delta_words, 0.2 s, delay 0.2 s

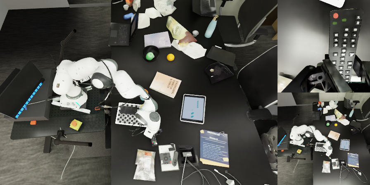R 107 1441 352, 2 99 -12, 98 0 21, 44. Camera 1495, 0 89 46, 100 0 0

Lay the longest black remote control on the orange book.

R left 1 up 3 tipaway 0 close 41
